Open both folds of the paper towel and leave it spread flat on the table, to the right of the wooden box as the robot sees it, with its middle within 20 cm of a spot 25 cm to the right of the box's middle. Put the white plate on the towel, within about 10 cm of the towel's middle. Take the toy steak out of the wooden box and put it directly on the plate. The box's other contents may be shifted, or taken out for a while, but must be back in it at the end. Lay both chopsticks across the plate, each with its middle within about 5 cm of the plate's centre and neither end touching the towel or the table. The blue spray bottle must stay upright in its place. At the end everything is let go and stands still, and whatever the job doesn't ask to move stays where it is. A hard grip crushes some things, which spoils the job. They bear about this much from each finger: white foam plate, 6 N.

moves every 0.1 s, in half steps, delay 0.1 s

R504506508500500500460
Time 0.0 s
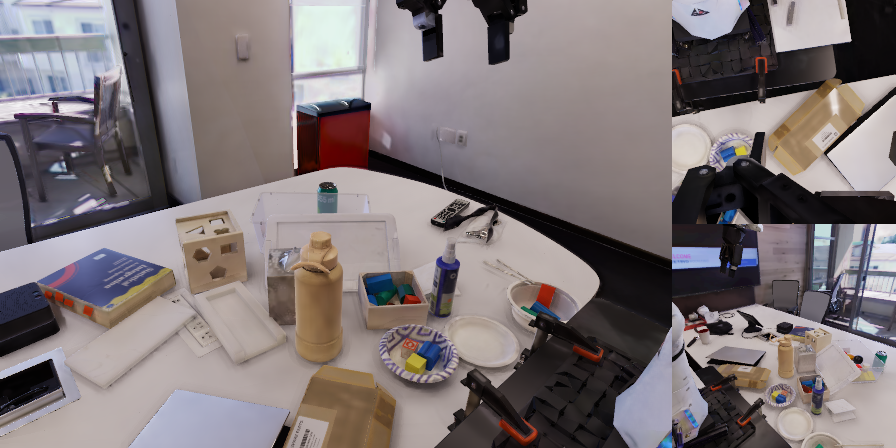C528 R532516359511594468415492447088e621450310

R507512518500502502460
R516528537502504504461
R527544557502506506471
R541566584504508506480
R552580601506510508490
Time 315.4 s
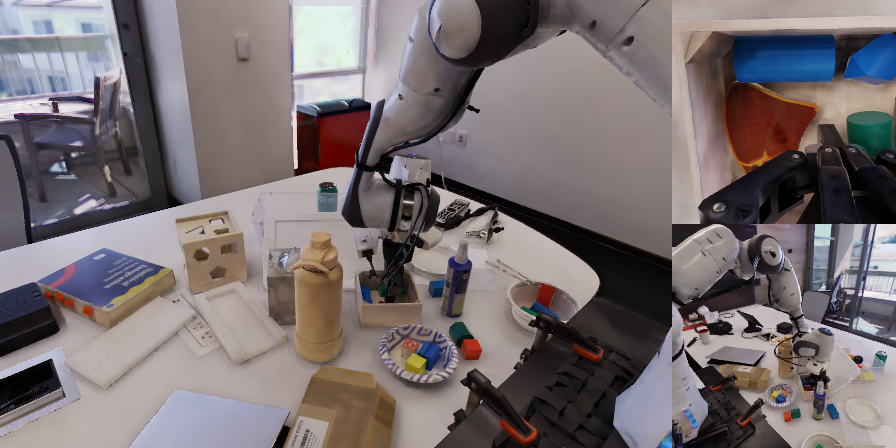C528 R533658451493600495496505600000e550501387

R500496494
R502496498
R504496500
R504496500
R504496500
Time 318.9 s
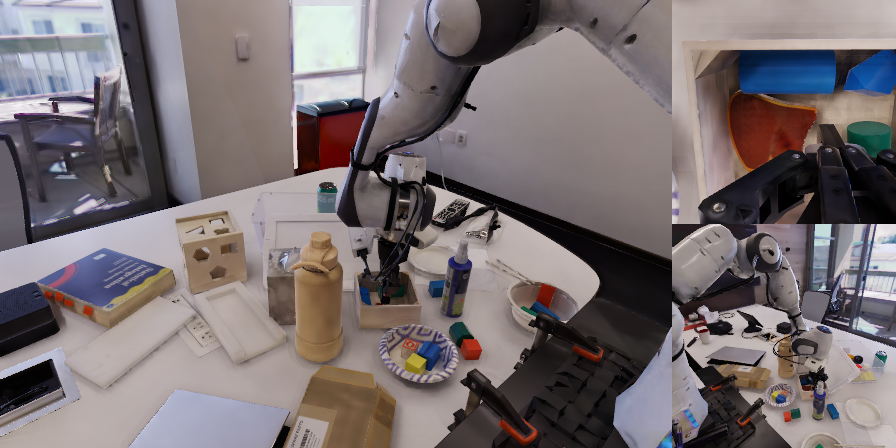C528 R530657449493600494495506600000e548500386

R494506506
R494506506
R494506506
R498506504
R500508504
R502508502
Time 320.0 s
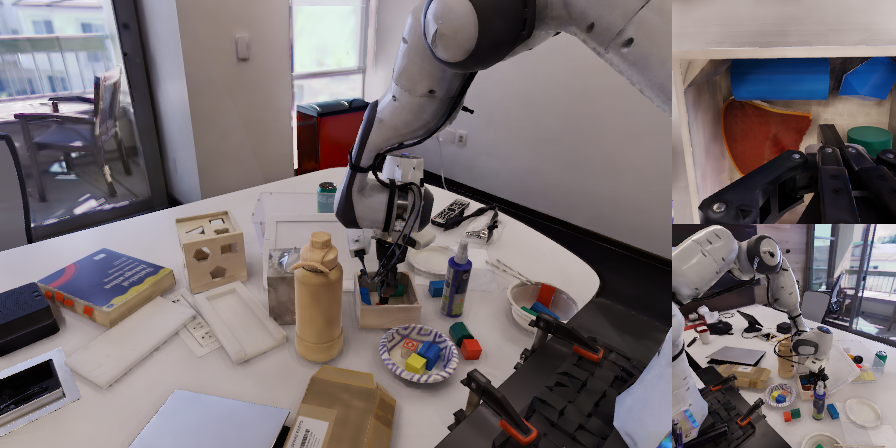C528 R530658450493600494496506600000e548501386

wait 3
R502496498
R504492498
R506482498
R508472498
R508466496
R506462492
R505466486498498498500
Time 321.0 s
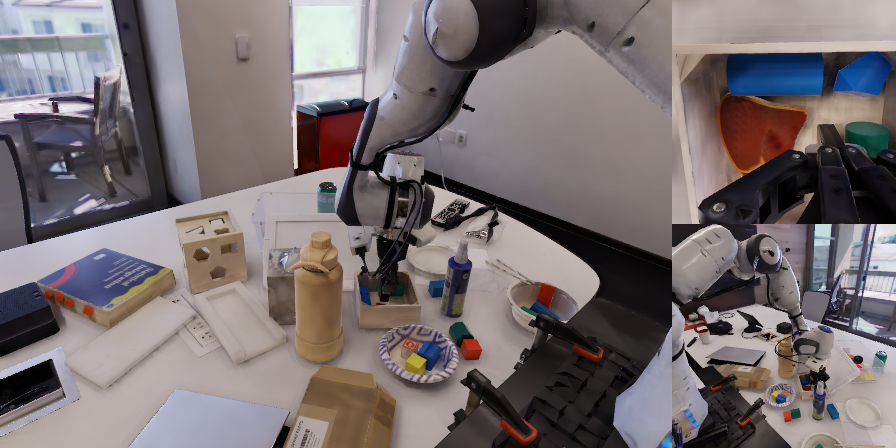C528 R530657451493600494496506600000e548501386

R507474480496498498500
R508482467490496497500
R510490459486494495500
R512492457482494495500
R510492457482494495500
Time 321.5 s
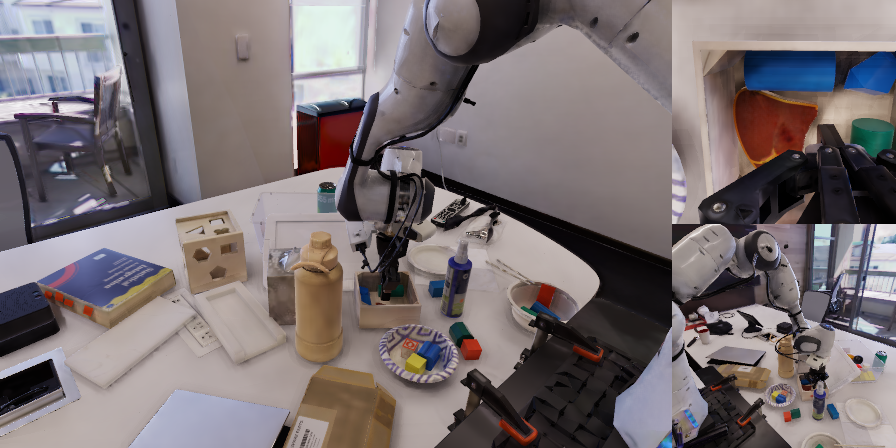C528 R531655448495599489494511599000e548499385

R506492468486494497500
R501492476490496497500
R497490486494498498500
R496490492
R496492496498500500540
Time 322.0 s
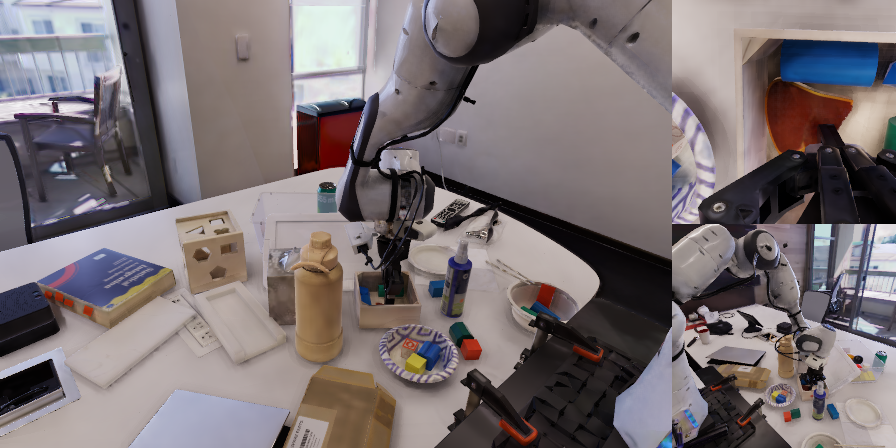C528 R532655443499598481492519598000e547499384

R498492498498500500540
R498492498500500502537
R498492498500500502528
R496494498500500502519
R498494498500500502510
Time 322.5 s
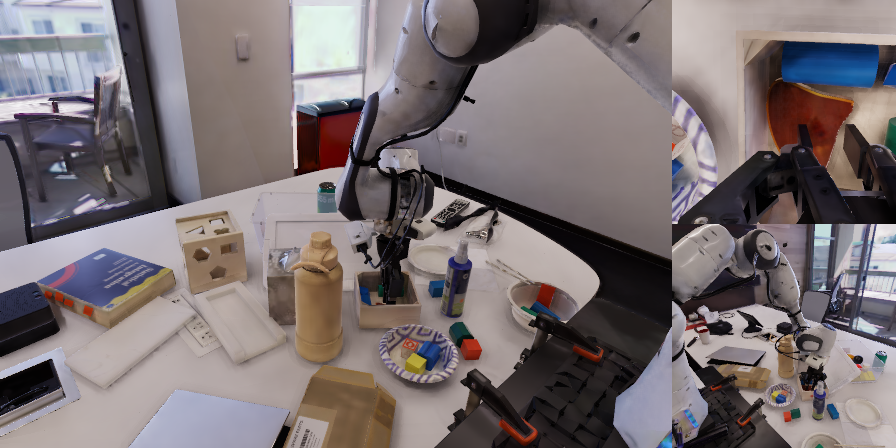C528 R532655443499598480492519598034e547499384

R498496496
R500498496
R502500494
R502500494
R502500494
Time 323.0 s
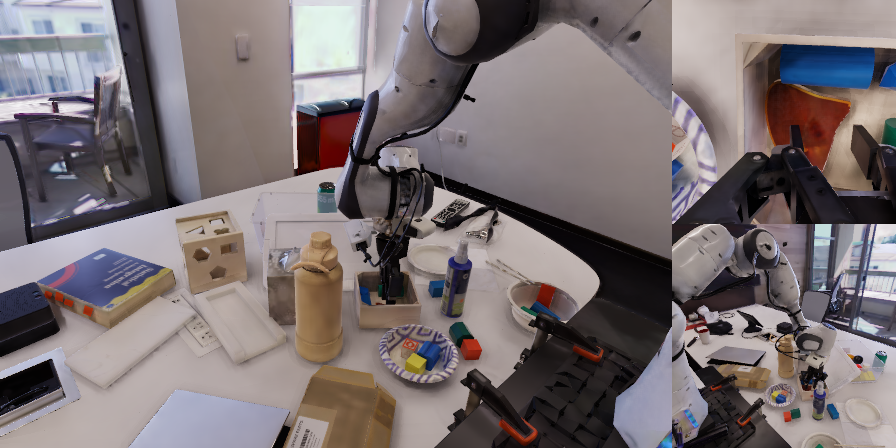C528 R532654443499598481492519598040e548499384

hold
hold
hold
R498502502
R500506502
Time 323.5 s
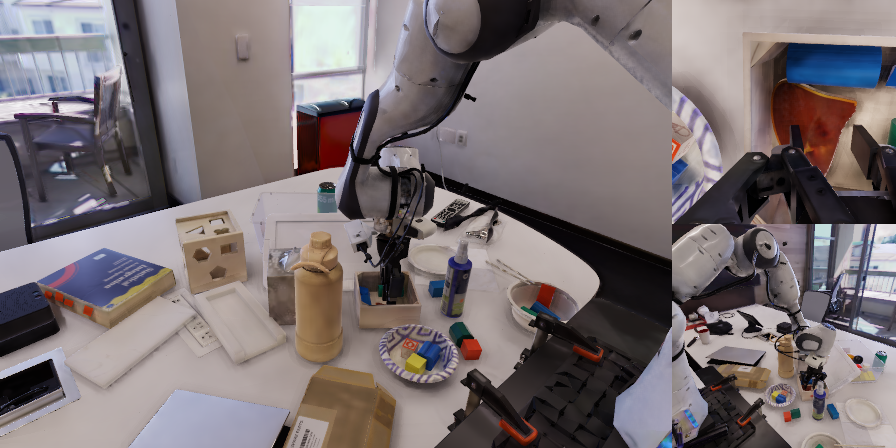C528 R532654442498598480492520598040e548498384

R500514504
R500518504
R500522504
R500524506
R502522508
R503522510
R503520510
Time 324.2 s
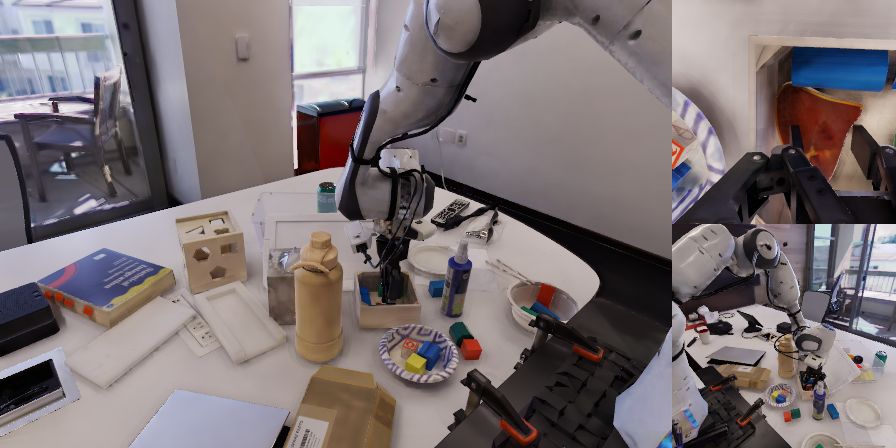C528 R531655441498598479492521598040e548498384

R500520508
R500520506
R498518504
R498516502
R498516500
R496516500
R494516498
R492516498
R490516497
R488516497
R486514497
R484514495
R484514495
R484514495
R486514495
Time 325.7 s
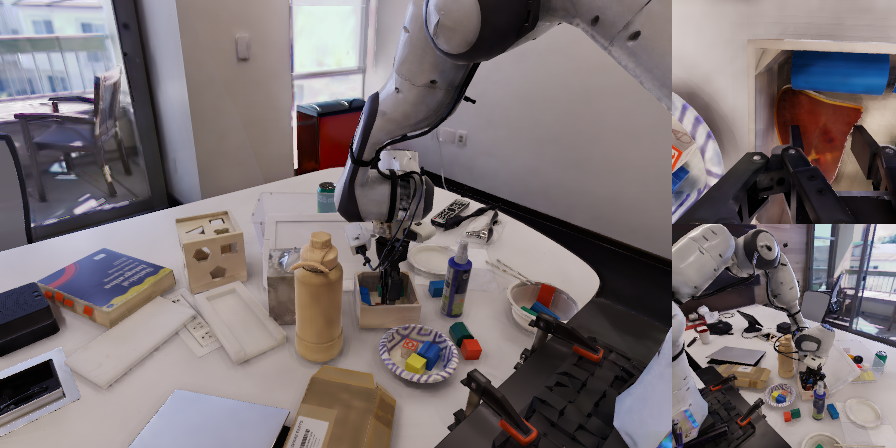C528 R531655441498598480492520598040e548499384

R486514495
R486514497
R488514497
R492514496
R494514498
R496514498
